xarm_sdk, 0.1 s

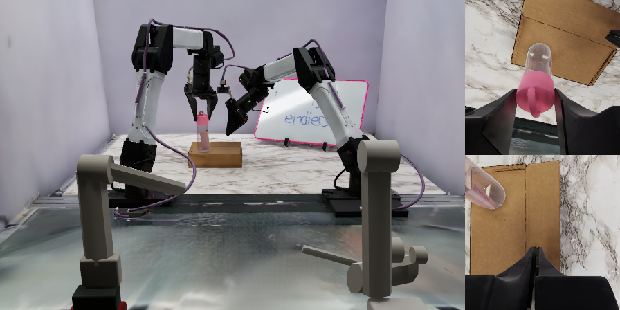R 405 57 104, -7 79 -61, 99 -1 -12, 0. L 334 145 173, 24 10 -97, 31 -95 -2, 42. Camera -1078 50 461, 96 -1 -29, -1 -100 0
right.set_servo_cartesian([405.1, 56.7, 103.9, -168.7, -51.2, 80.6])
right.set_gripper_position(0)
left.set_servo_cartesian([333.5, 144.6, 172.9, -178.9, -14.7, 17.7])
left.set_gripper_position(417)

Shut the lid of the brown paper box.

right.set_servo_cartesian([408.0, 57.5, 106.9, -170.1, -51.8, 81.5])
left.set_servo_cartesian([337.0, 144.8, 165.9, -177.6, -15.2, 17.9])
left.set_gripper_position(0)
